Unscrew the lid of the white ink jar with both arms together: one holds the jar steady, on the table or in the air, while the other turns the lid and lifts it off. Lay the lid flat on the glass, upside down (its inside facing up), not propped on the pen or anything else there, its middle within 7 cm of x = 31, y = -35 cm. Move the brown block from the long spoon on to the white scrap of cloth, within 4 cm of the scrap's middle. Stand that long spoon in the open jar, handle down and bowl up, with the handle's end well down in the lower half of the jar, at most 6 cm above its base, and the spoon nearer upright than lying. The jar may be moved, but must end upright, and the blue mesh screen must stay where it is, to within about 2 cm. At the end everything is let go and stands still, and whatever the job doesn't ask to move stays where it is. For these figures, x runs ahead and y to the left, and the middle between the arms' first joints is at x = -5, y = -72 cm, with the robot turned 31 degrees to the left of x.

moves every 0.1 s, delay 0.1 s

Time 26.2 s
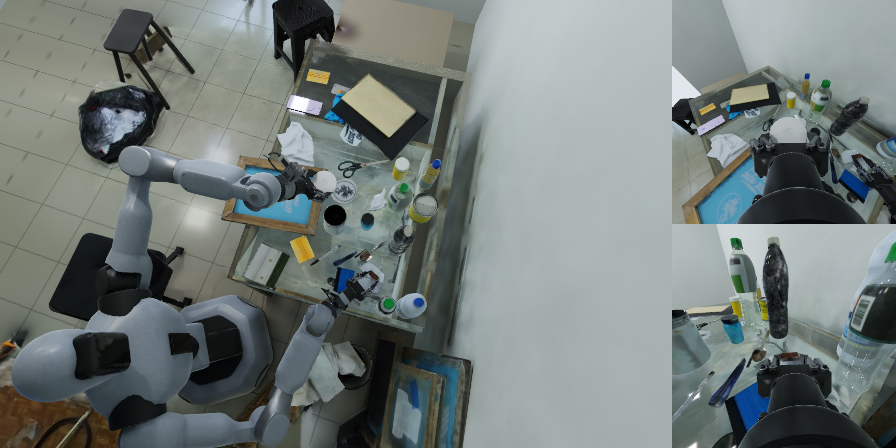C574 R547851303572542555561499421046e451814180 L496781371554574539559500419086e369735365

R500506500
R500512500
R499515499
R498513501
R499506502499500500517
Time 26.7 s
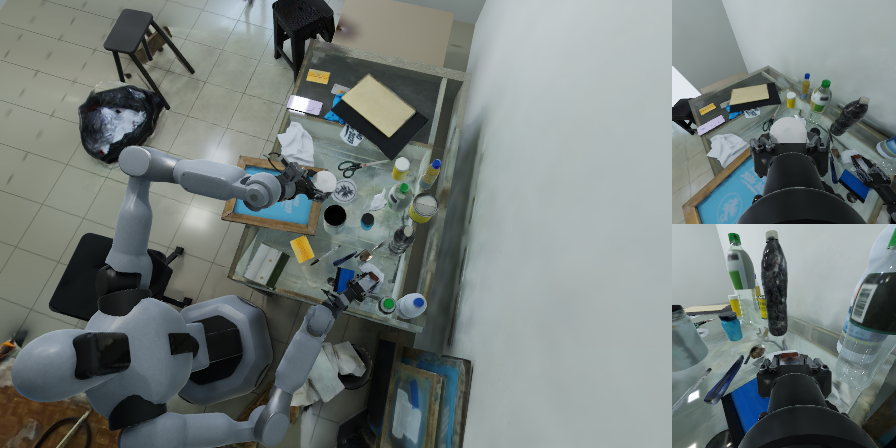C574 R547854302572542555561499421046e451815180 L496781371554574539559500419086e369735365

R499502501499500500517
R499499500499500501515
R499495500500500501505
R499486501
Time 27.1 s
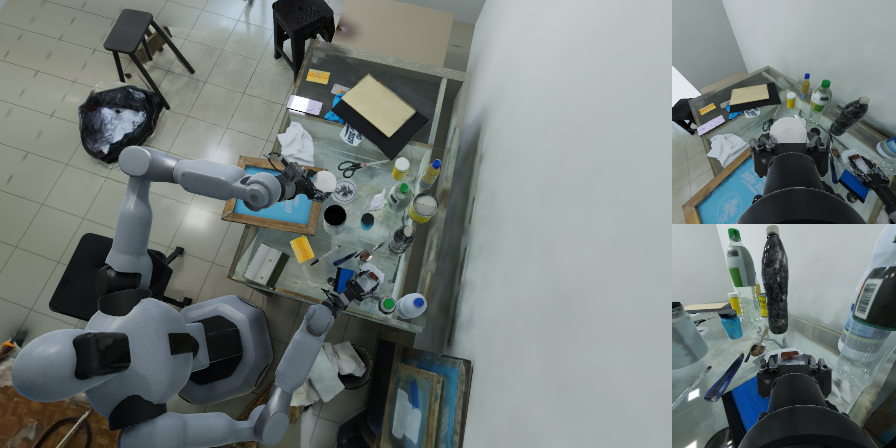C574 R546855303572543555561499421061e451815181 L496781371554574539559500419086e369735365

R497481500e507490494
R493478505498496502500e512481494
R490478510495492504500
R490477512494490505500
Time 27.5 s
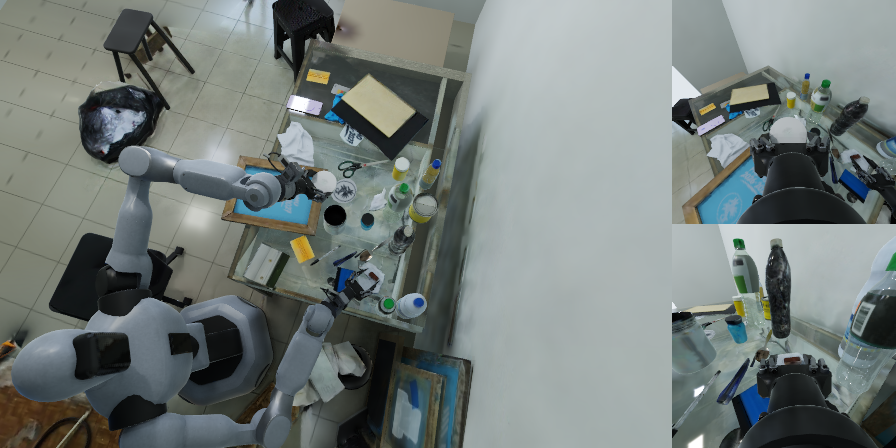C574 R544849304569546556564499423062e454811179 L496781371554574539559500419086e369735365

R489478513495490505500
R495486506497495503500
R499495501e506487499
Re504491498
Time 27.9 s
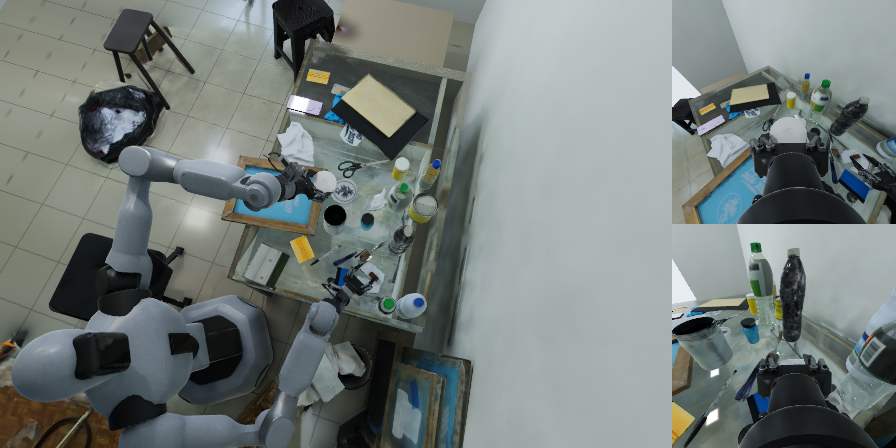C574 R540842308559553560571500430062e458803180 L496781371554574539559500419086e369735365

hold
hold
hold
R495509513e501500510
R483524536e500501529
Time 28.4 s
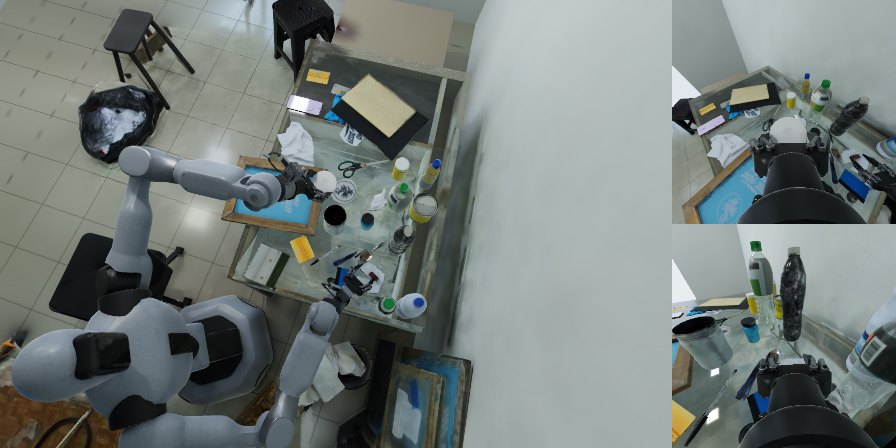C574 R541843309560553560571499429062e458802182 L496781371554574539559500419086e369735365

R477528542e499502534
R486517522e499501518
R502506501
R504501497
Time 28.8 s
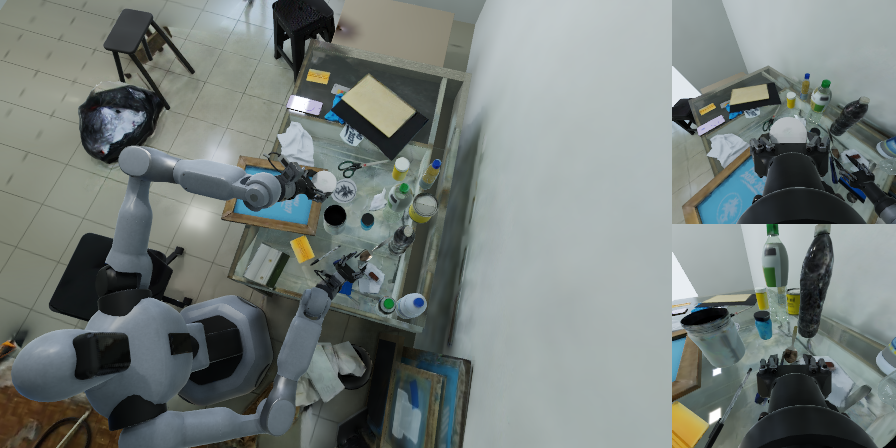C574 R535850320559553560572499430062e458802190 L496781371554574539559500419086e369735365

hold
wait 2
R504506503500500500495
R508512507500500500495
R508513509500500500494
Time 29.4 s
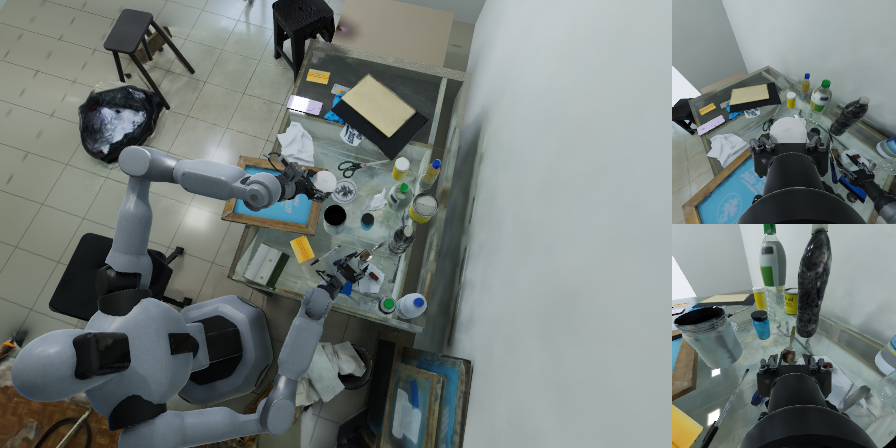C574 R536851320559553560571499430059e458802190 L496781371554574539559500419086e369735365

R507512508
R506509506e502493510
R504508505e503492508
R505505505
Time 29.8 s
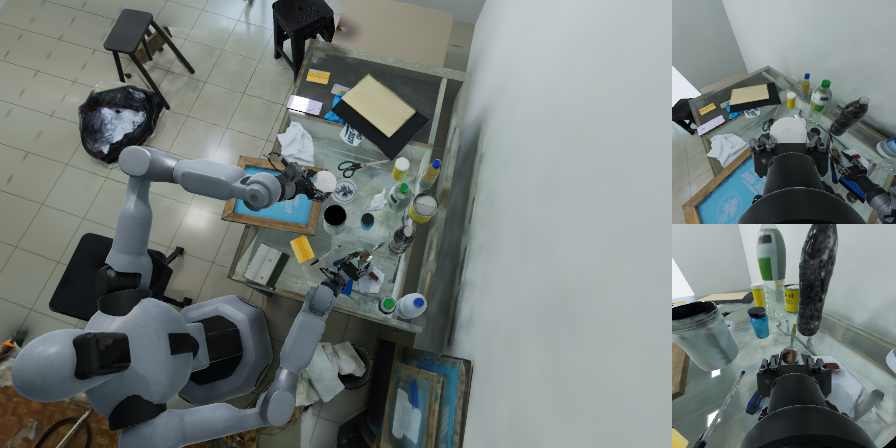C574 R539855323560553560571499430055e458801195 L496781371554574539559500419086e369735365

R504506505
R502504503500500500460
R501501501500500500460
R499500501500500500460
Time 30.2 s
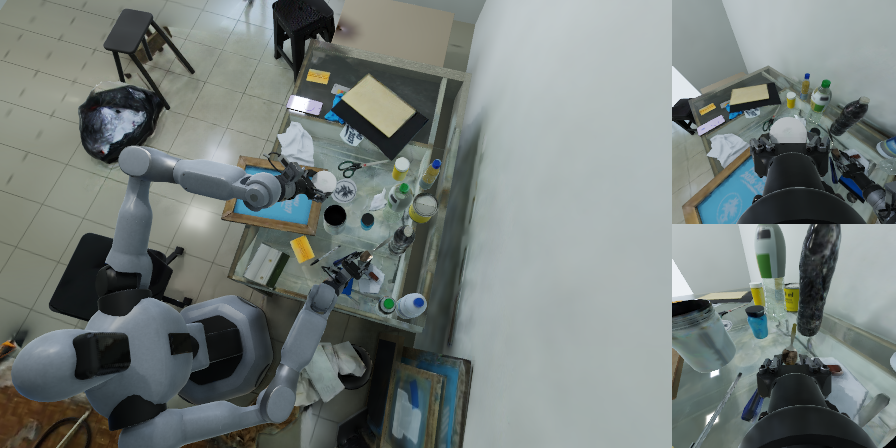C574 R540857324560553560571499430043e458801197 L496781371554574539559500419086e369735365

R499500501500499500460
R499500502500499500460
R500500501499500500460
R497488502499499500490
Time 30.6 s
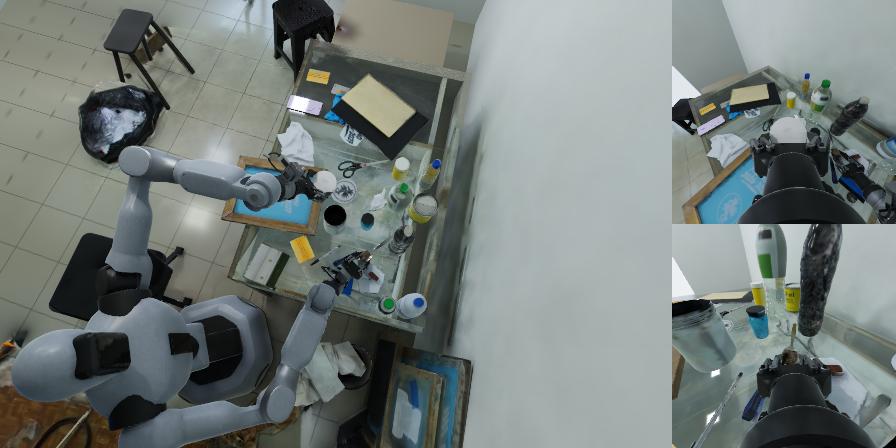C574 R540857325559553560572499430041e458800197 L496781371554574539559500419086e369735365

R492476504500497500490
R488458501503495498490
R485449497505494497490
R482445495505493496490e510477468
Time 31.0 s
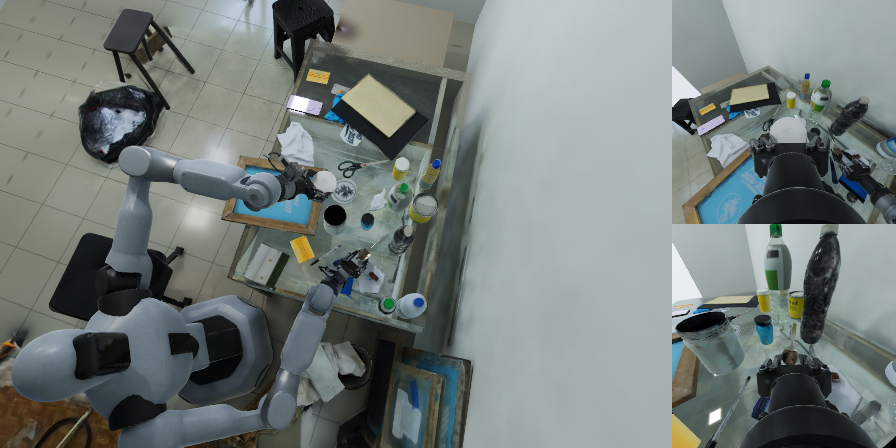C574 R537846324557551564575499433041e460797192 L496781371554574539559500419086e369735365

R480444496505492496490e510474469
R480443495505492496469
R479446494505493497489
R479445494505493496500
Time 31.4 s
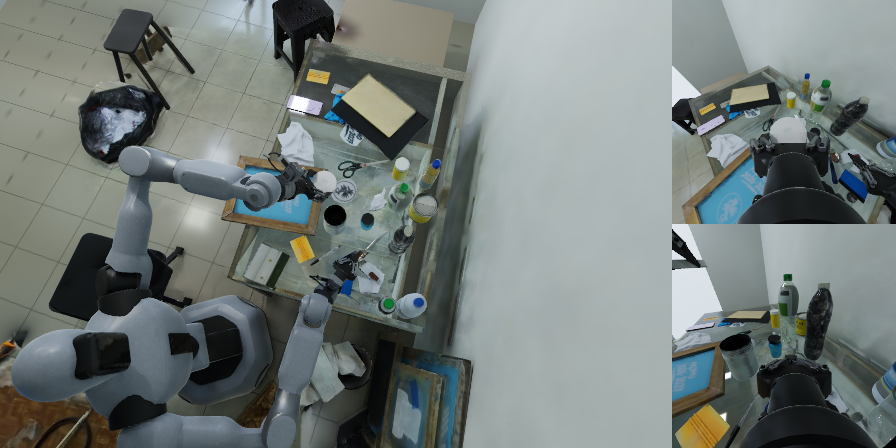C574 R529821321553543573581500442000e463789180 L496781371554574539559500419086e369735365

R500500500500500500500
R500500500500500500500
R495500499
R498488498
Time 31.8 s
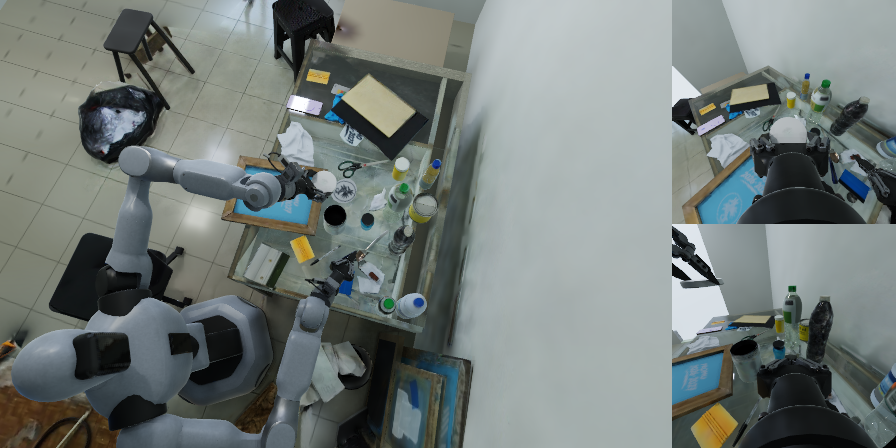C574 R527817321552541575582500443000e464787177 L496781371554574539559500419086e369735365

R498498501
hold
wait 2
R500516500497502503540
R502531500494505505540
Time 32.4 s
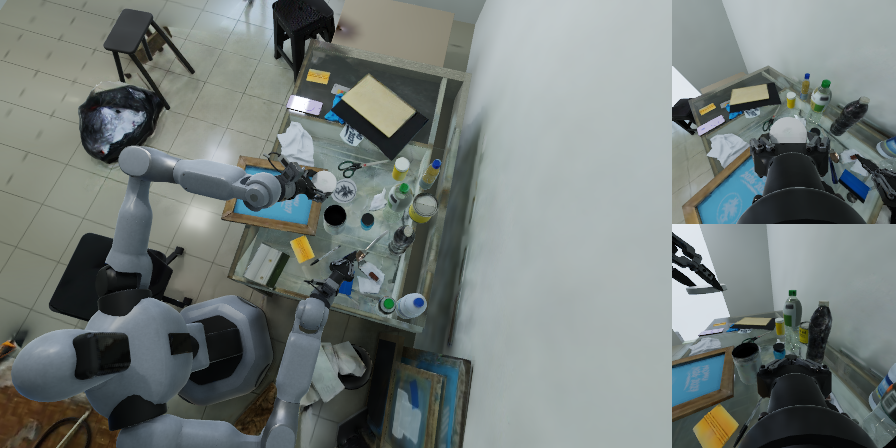C574 R527816321552542575582500443004e464786177 L496781371554574539559500419086e369735365

R502537502493506506540
R502538501493506506532e501498519
R504537500493507506519e502494520
R506532500493506504510
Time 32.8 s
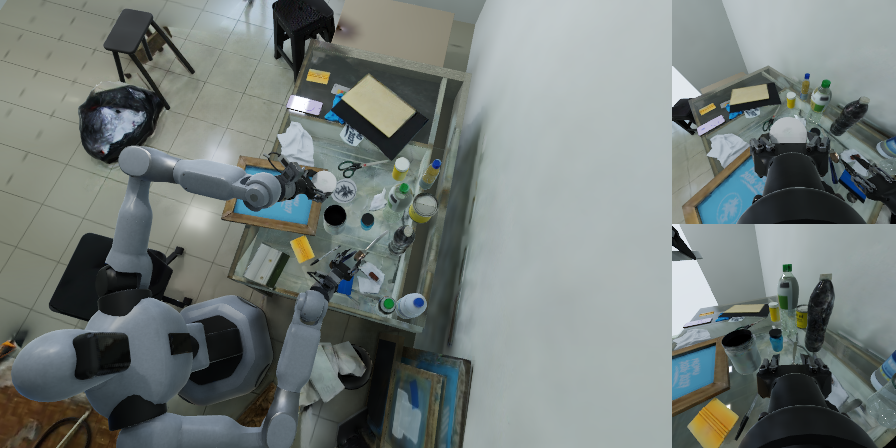C574 R528833321554554564576501435058e464787184 L496781371554574539559500419086e369735365

R504520501496503502500
R504518499496503502500
R503520498496504503500e501493512
R501518501497503503500e502491512
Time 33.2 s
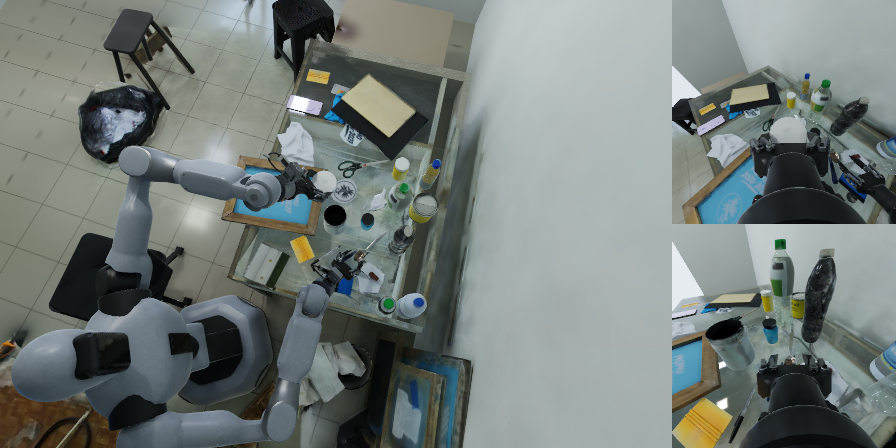C574 R528841321554560558573501432060e464787189 L496781371554574539559500419086e369735365

R504512499497502501500
R504510499497502501500
R502509500498502501500
R502509500498502501500
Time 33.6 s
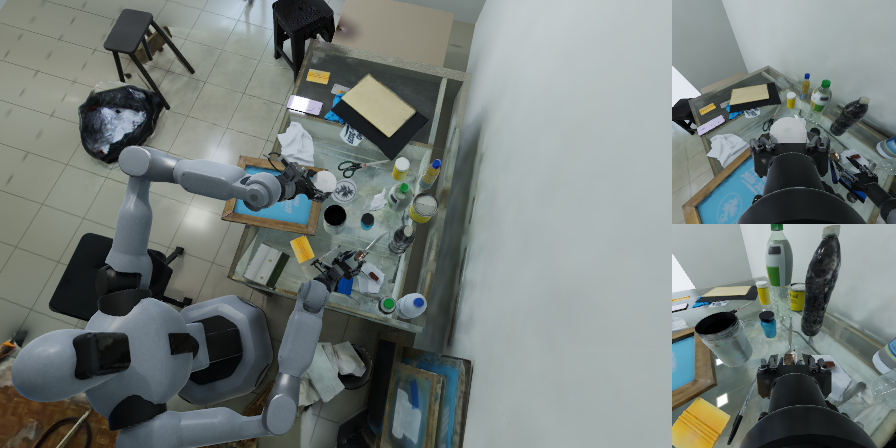C574 R529845321555563555571500430060e464785193 L496781371554574539559500419086e369735365

R502510499e501492507
R501510500498502502500e502490507
R503506499
R502502500
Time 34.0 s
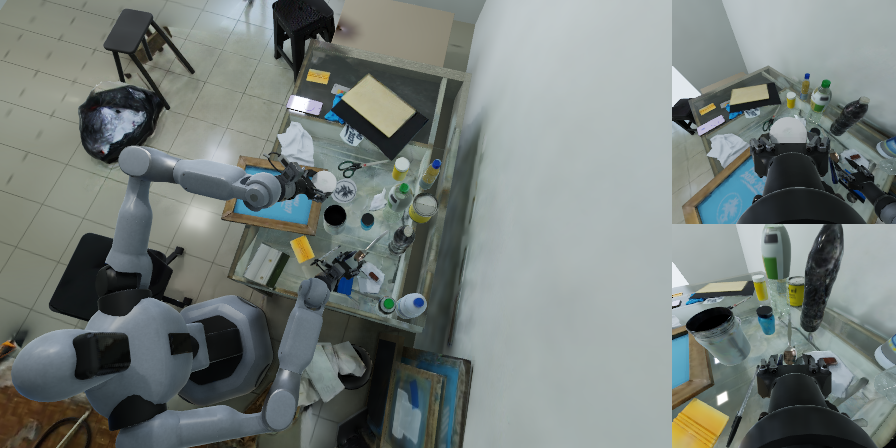C574 R529848321554566553570500428060e464783195 L496781371554574539559500419086e369735365

R502502499
hold
hold
hold
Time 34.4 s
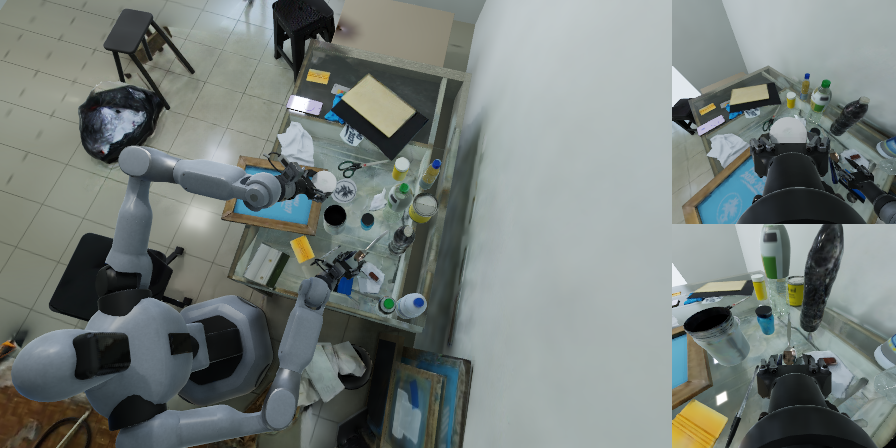C574 R530849321555566552569499428060e464783196 L496781371554574539559500419086e369735365

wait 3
R499503499500500500486
R499505497500500500486
R498507496500500500490
R499507495
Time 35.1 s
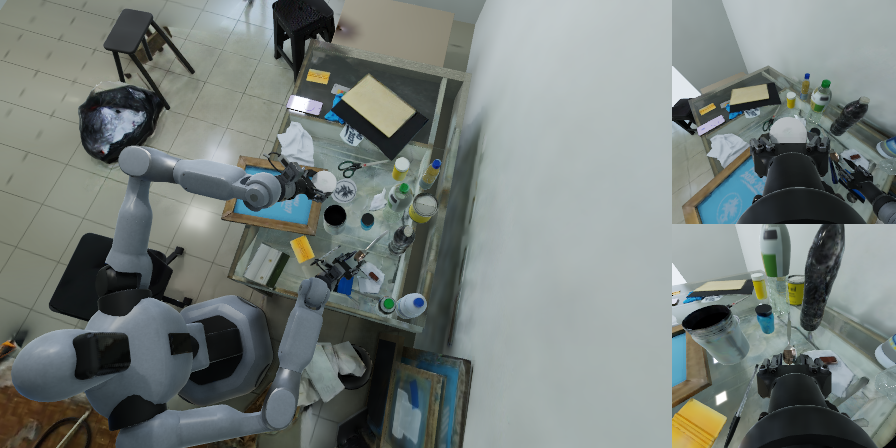C574 R530850320555566552569499428047e464784195 L496781371554574539559500419086e369735365

R499507495
R499506495e501496498
R498506496e501495499
R499504497
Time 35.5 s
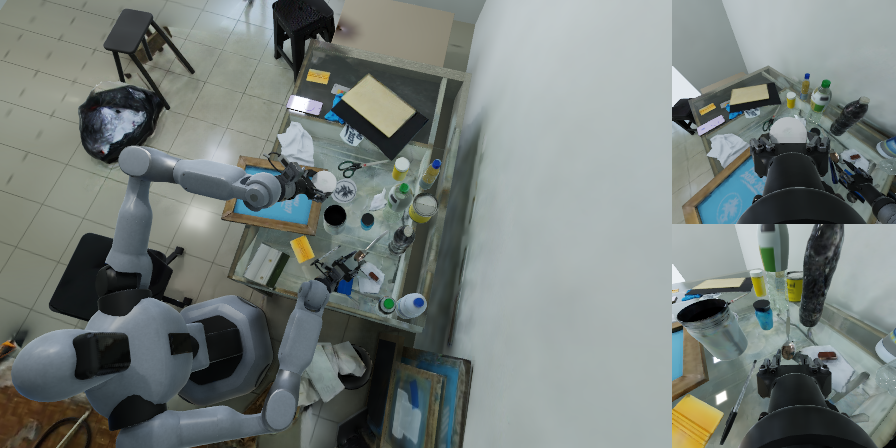C574 R529853319555566552569499428046e464784194 L496781371554574539559500419086e369735365

R499505497
R499505497
R501505500
R503504503
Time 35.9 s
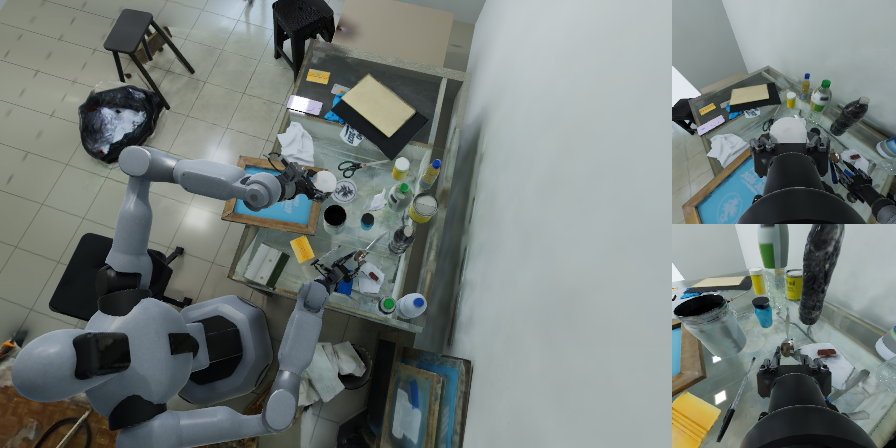C574 R529855318555566552570499428046e464784194 L496781371554574539559500419086e369735365

R504504505
R502503503
R502502503
R503502505
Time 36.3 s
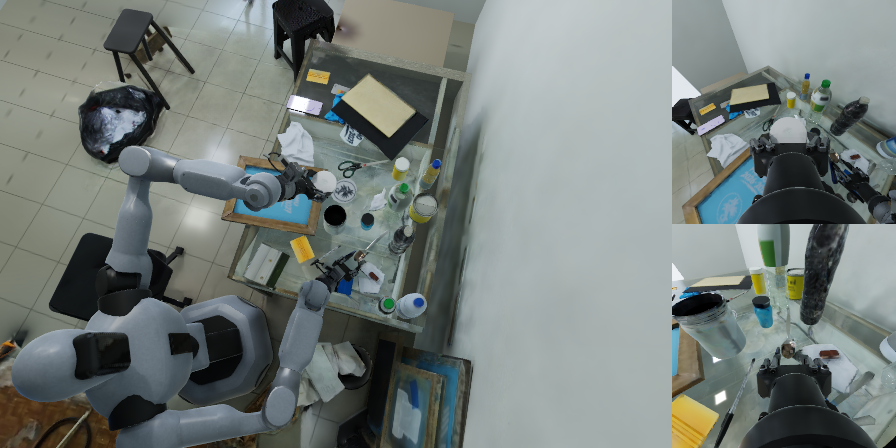C574 R530856320555566552570499428046e464784196 L496781371554574539559500419086e369735365

R503502506
R503502505
R505502505
R505502505
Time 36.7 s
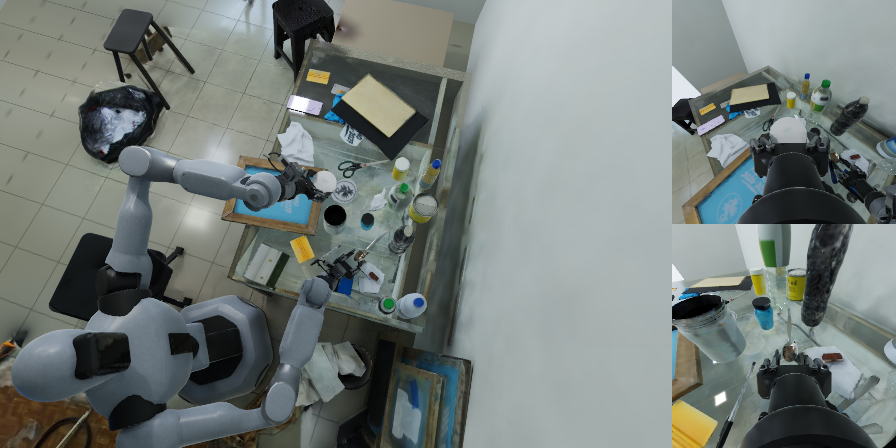C574 R531856322555565552570499428046e463785199 L496781371554574539559500419086e369735365

R505502505
R503501502
R503501502
R505501503
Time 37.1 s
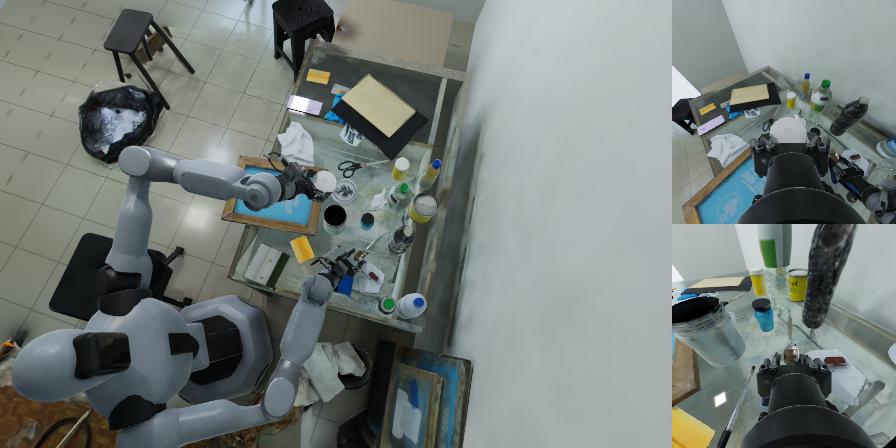C574 R533857324555565552569499428046e463785202 L496781371554574539559500419086e369735365

R505501504
R503501501
hold
hold
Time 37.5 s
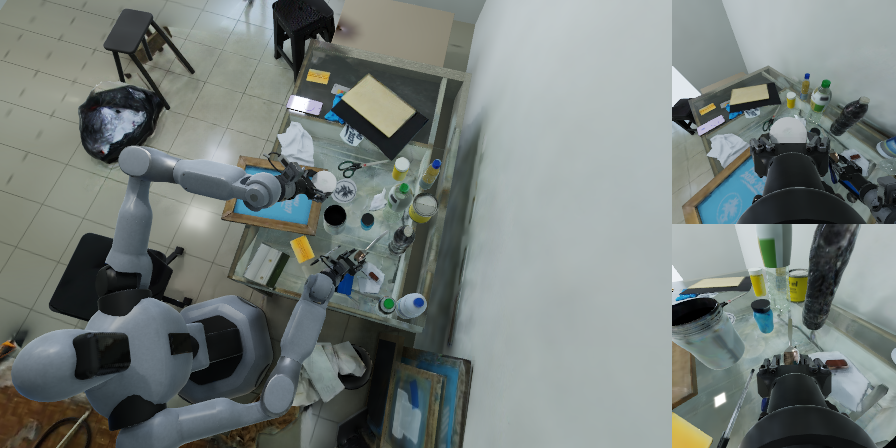C574 R534857326555565552569499428046e462785203 L496781371554574539559500419086e369735365

hold
R501500499500501500460
R501500499500501500460
R500500500500501500461
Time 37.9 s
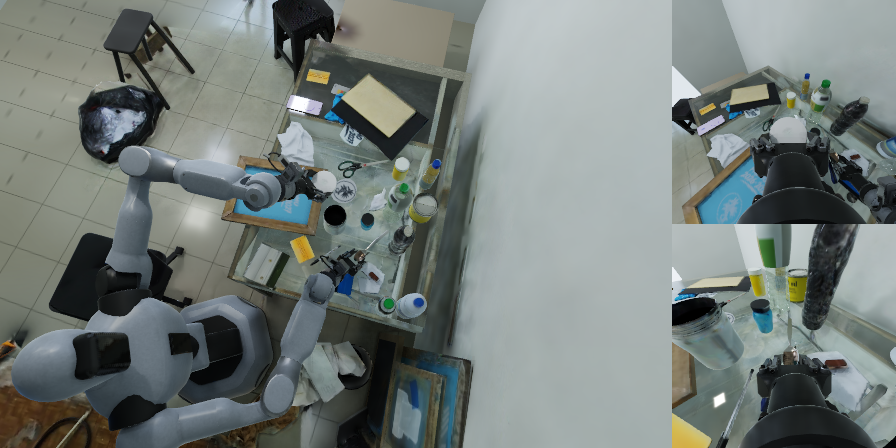C574 R534857325555566552569499428040e462785203 L496781371554574539559500419086e369735365

R499500501500500500461
R499500501500500500461
R500493500
R500485500
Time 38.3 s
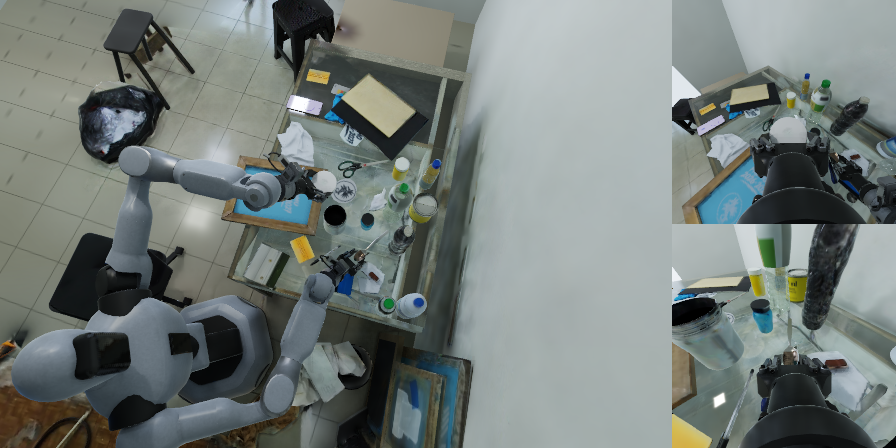C574 R534857325555566551569499427040e463784203 L496781371554574539559500419086e369735365

R499476500501499500490
R500471498502498499490
R495460495504496496490
R488450495507493494490
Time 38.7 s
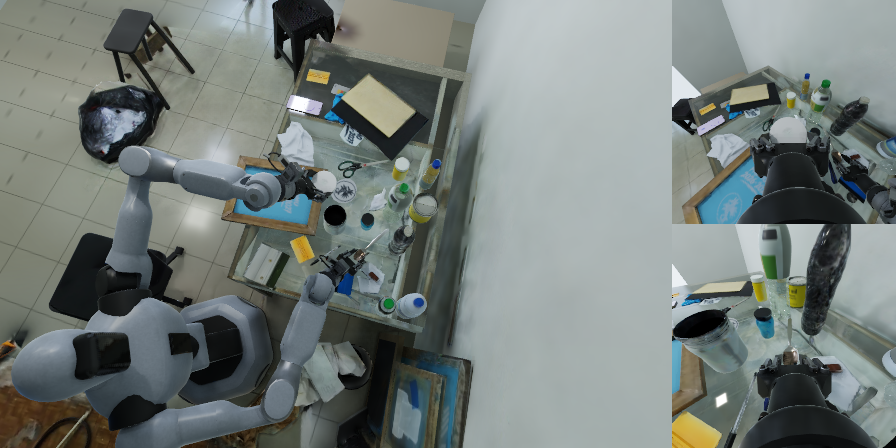C574 R533848324555564554570500429040e464781199 L496781371554574539559500419086e369735365

R485444496508492494490
R484445495508492494490
R484444496508492494490
R484446494508492494490
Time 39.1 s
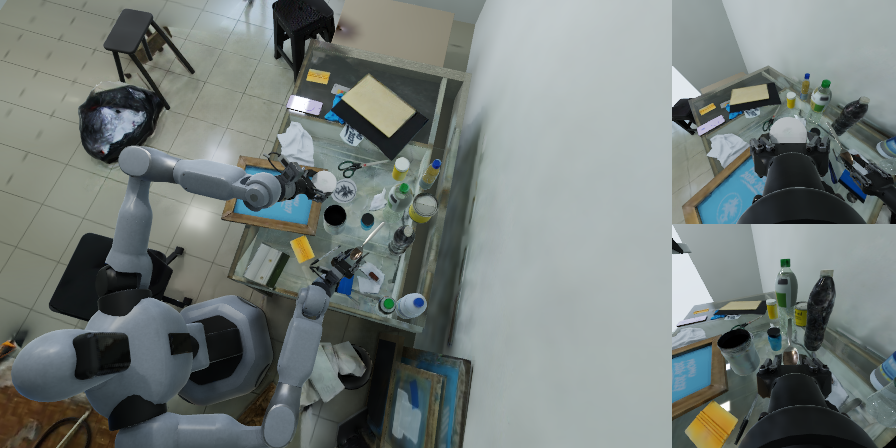C574 R528828322553554565577501436040e466775185 L496781371554574539559500419086e369735365

R484444495508491494490
R484445494508492494490
R486444494508492493490
R484445494508492494490
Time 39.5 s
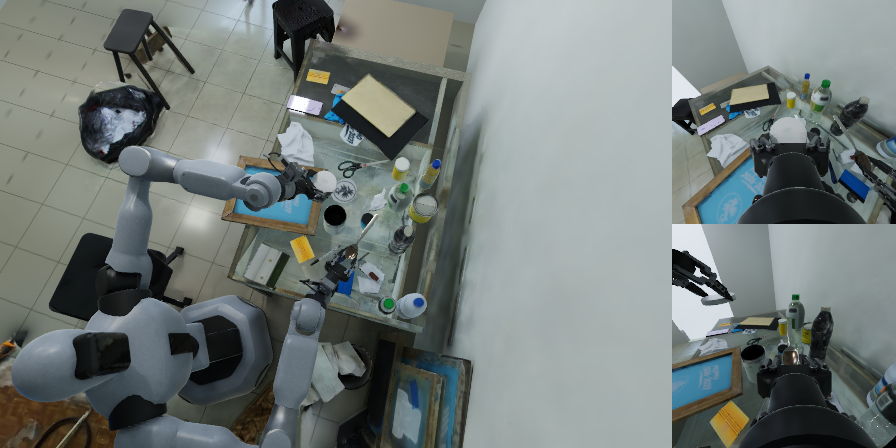C574 R522806320549542577584501446040e466769173 L496781371554574539559500419086e369735365

R486445493508493494490
R485444494508492494490
R491466496494488477490
R498487498482485460490
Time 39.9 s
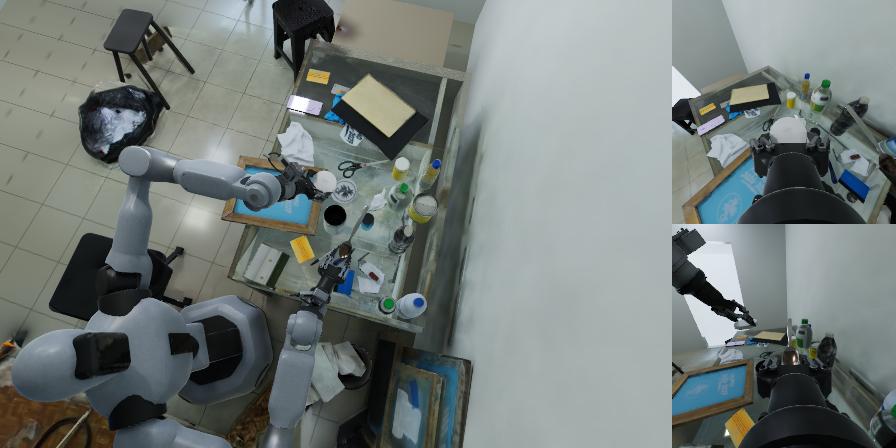C574 R516786317543530585590493457040e464762164 L496781371554574539559500419086e369735365

R498501500477484456490
R498501500477484456490
R498499500478484456490
R498499500477484456490
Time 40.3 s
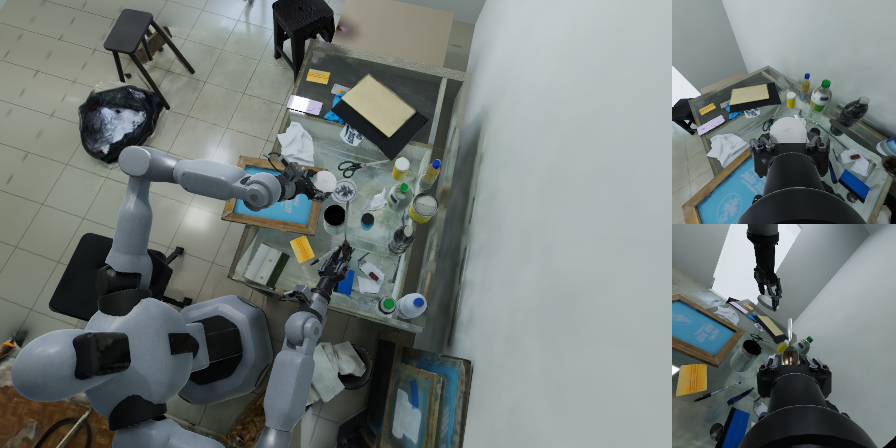C574 R514784318542529586564424495040e462746166 L496781371554574539559500419086e369735365

R498500500477484456490
R499499500477483456490
R499501499477484456490
R500500499477484456490
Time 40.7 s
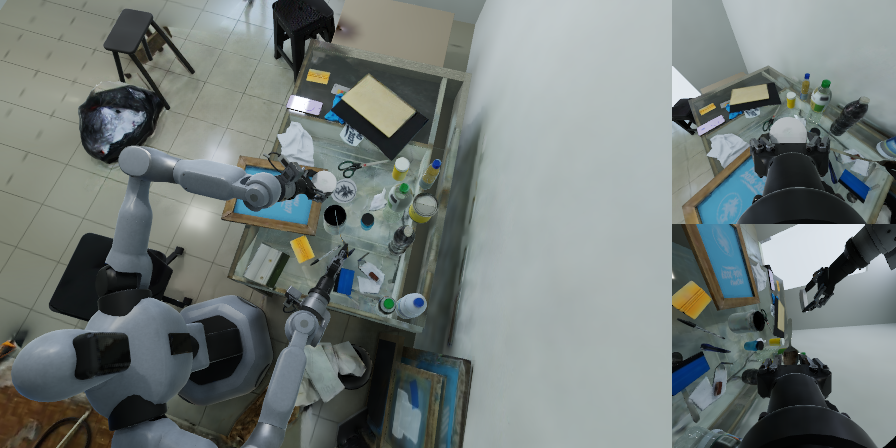C574 R512785319541531586510405529040e459732171 L496781371554574539559500419086e369735365

R499500499477484456490e486467519
R500500499478484456490e485470520
R500500499478484456490
R500500499477484455490
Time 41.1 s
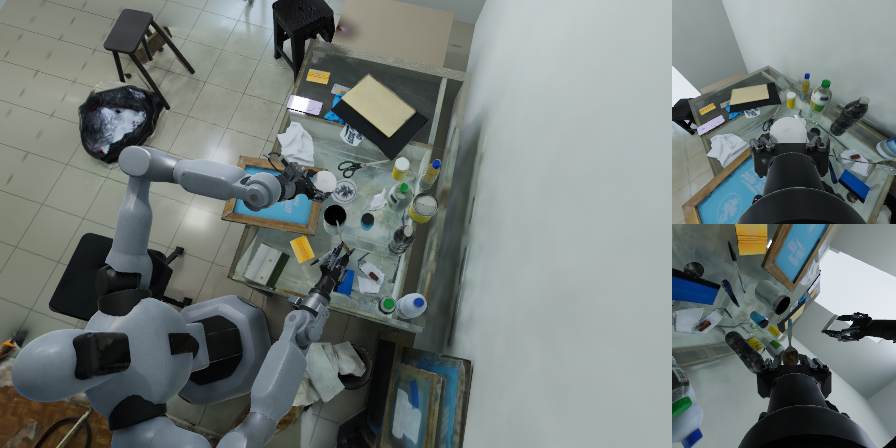C574 R511787319541532586443435551040e453718180 L496781371554574539559500419086e369735365

R500499498477484455490
R500500498477485456490e482479525
R501500498487492475490e492492510
R501500498497498495490
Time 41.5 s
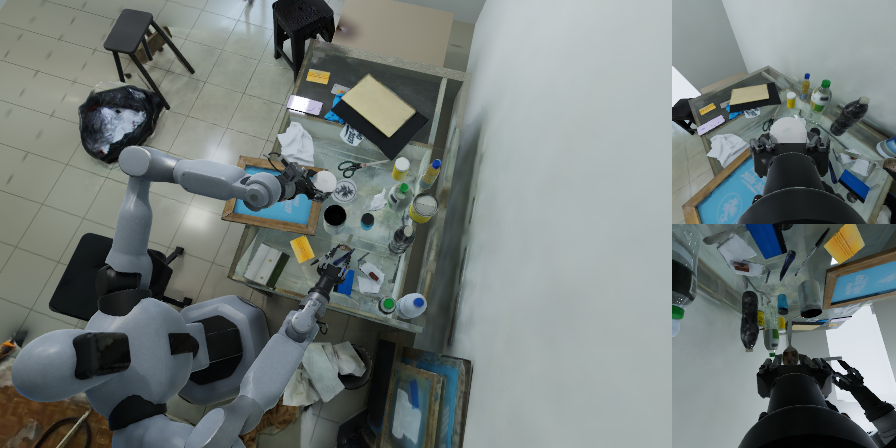C574 R512788318542532585411498545040e446708190 L496781371554574539559500419086e369735365

hold
hold
R501498500
R501498500
hold
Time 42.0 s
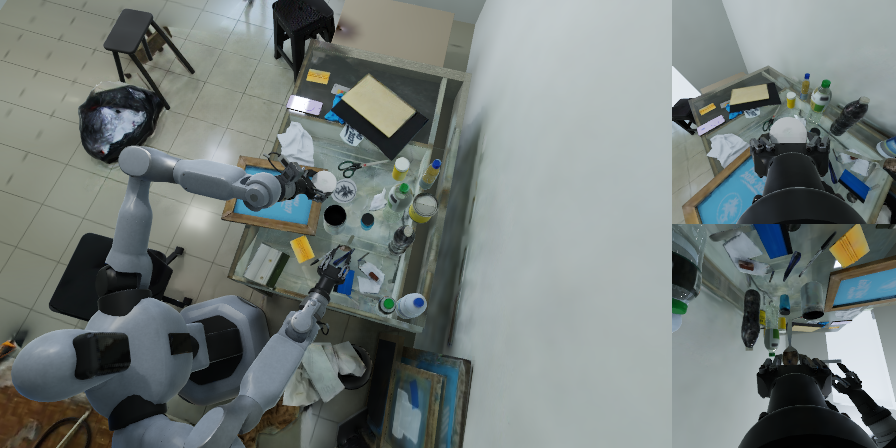C574 R512788318542533585410501544040e446708191 L496781371554574539559500419086e369735365

hold
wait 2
R496502505e502503500
R486506520497497502490e508510502
R473511538495493504490e515520504
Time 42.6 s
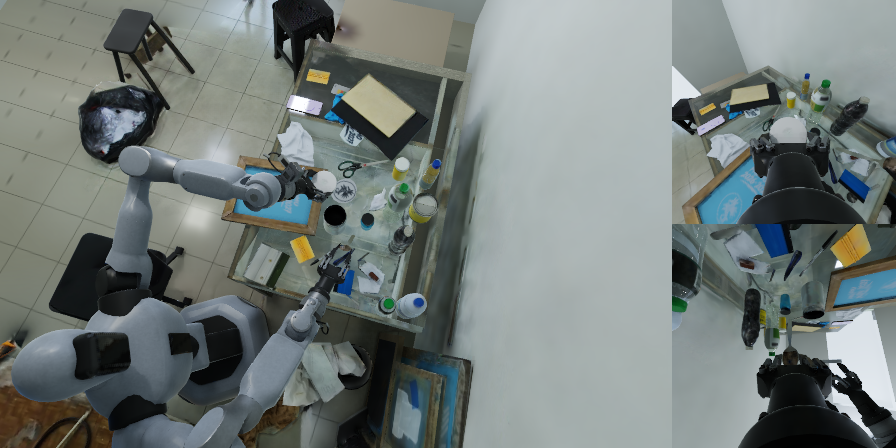C574 R510790320540536584409501543040e447710191 L496781371554574539559500419086e369735365

R470506547494492503490e520528505
R472500547494494502490e522533505
R479491541495496502490e521535505
R488487531496497501490e518533504
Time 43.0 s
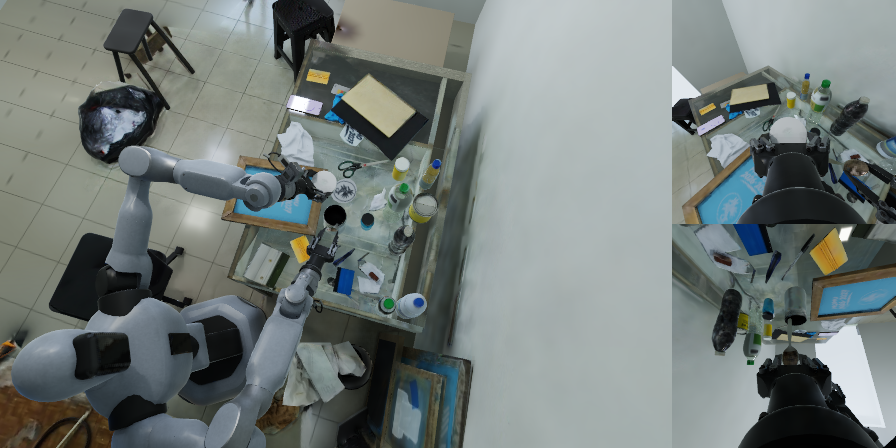C574 R499792335532545583406503534040e454719193 L496781371554574539559500419086e369735365

R498486520498500500490e514528503
R502490511e509519502
R501495505e504508500
hold
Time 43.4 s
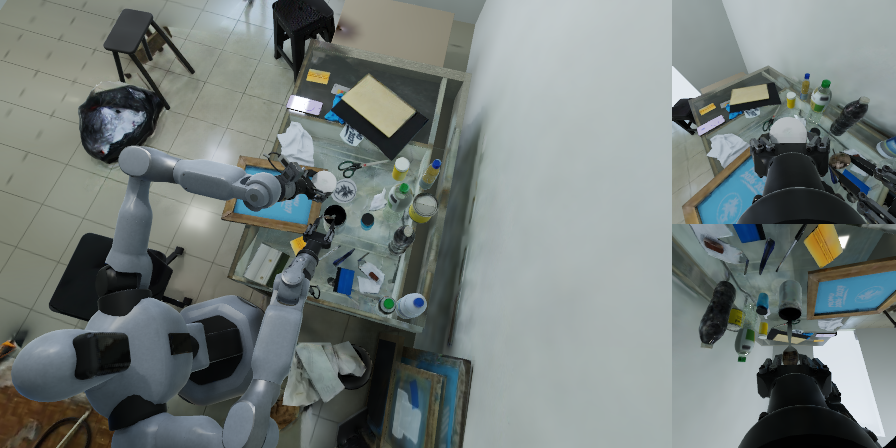C574 R498788343531548582406504533040e459729194 L496781371554574539559500419086e369735365

hold
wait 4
R500512504
R501524508
R500535508
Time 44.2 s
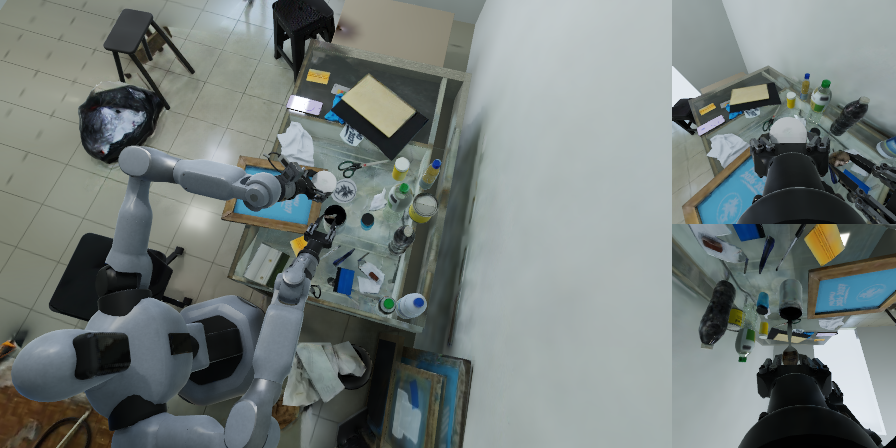C574 R498790344532547582406504534040e459731195 L496781371554574539559500419086e369735365

R501537506
R501526504e508525503
R500527504e508528503
R501530506
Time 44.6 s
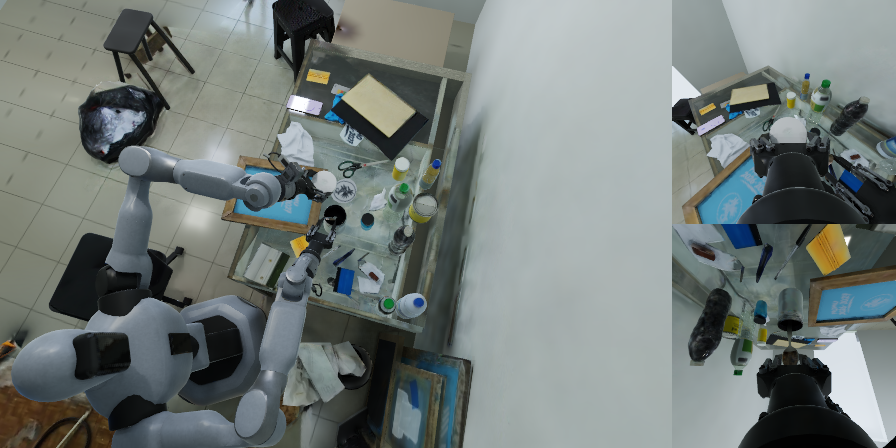C574 R499803346531548582406505533040e462739198 L496781371554574539559500419086e369735365

R501524504
R499526505
R501529506e505528506
R499528503e505528503
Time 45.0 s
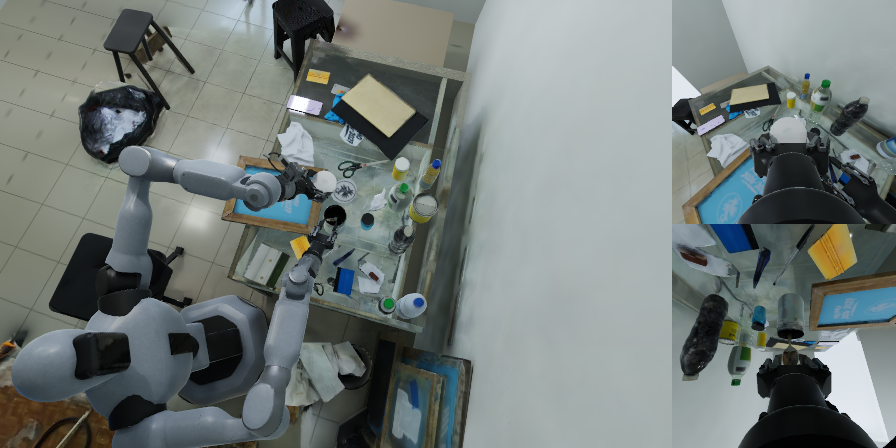C574 R500815348532548582406505533040e464747200 L496781371554574539559500419086e369735365

R498518503
R501509503
R500511503
R498512503e502516501
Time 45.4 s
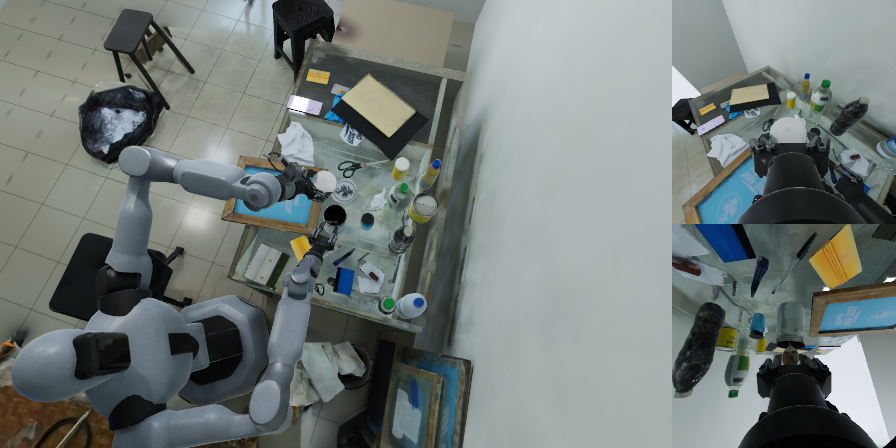C574 R500821348532548582406504534040e465754201 L496781371554574539559500419086e369735365

R498506503499499500521e502513500
R499502501500500501521
R501499500500500500518
R499501500500500500505
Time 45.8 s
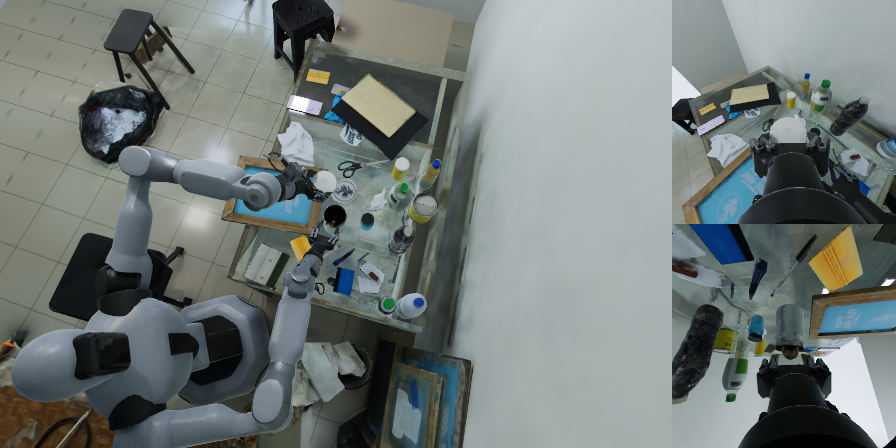C574 R500823349531548582406504533057e465757201 L496781371554574539559500419086e369735365

hold
hold
hold
R496491494500500500516
R494483488500500500516
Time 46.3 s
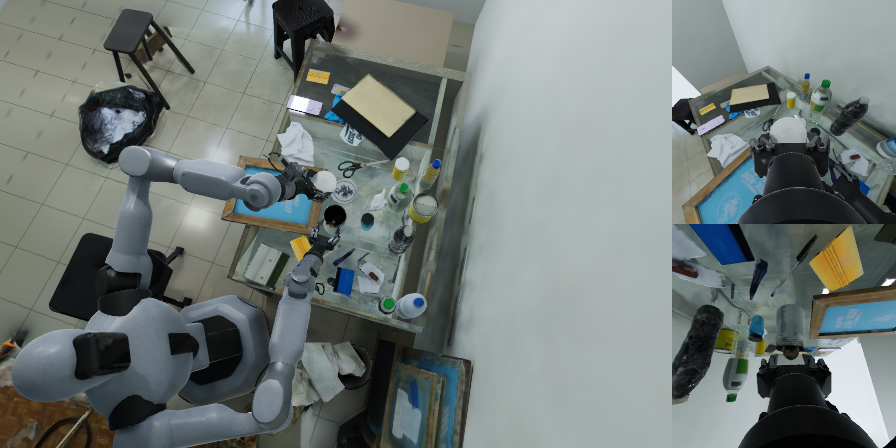C574 R500823348531549582406504534062e465757200 L496781371554574539559500419086e369735365

R494475484501499500525
R493476484501499500517
R493476481508499498510e503504468
R492474479514498495500e504515460
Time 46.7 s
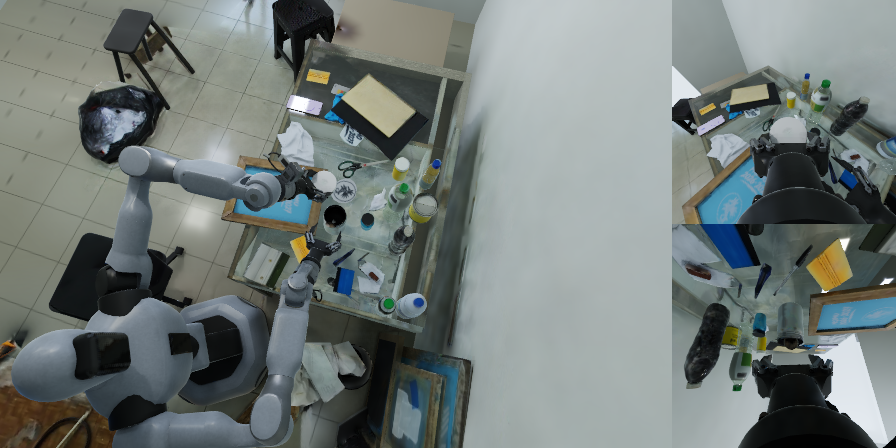C574 R498811341532543584406505533089e466754190 L496781371554574539559500419086e369735365

R492481475516498496500
R490479477516498497500
R490479476516498497500
R491479476516498496500
